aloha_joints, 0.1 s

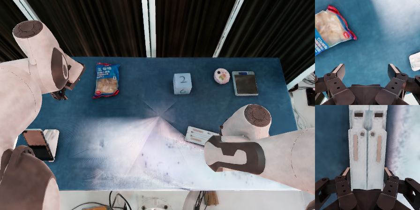R joints -12 16 8 -153 -8 168 60, 412 -260 21, 0 1 -100, -98 19 0, 58. L joints -33 20 42 -125 -15 140 83, 553 345 140, 1 6 -100, -95 32 1, 80. Camera 207 -9 870, 38 2 -93, 7 -100 1
[-0.569, 0.344, 0.727, -2.188, -0.270, 2.448, 1.443, 0.94, -0.211, 0.274, 0.148, -2.665, -0.137, 2.934, 1.048, 0.68]

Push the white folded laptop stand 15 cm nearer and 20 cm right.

[-0.506, 0.520, 0.676, -1.959, -0.405, 2.340, 1.279, 0.94, -0.178, 0.304, 0.118, -2.631, -0.160, 2.931, 1.073, 0.21]
